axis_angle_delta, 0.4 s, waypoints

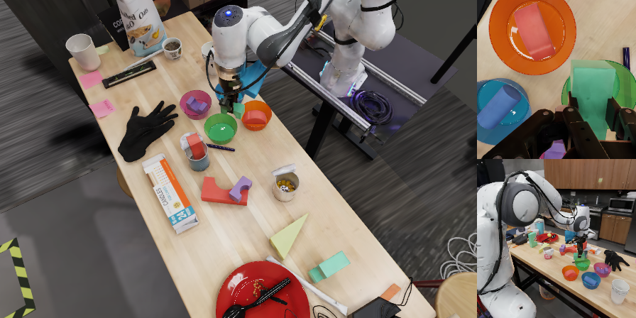R 522 -88 137, 2 2 -100, 90 42 3, 30. Camera 922 392 962, -30 -34 -89, -74 67 -1

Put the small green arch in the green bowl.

position: 4.2 -1.7 -6.0; rotation: -0.23 0.32 0.92 4.8; gripper: 0.0
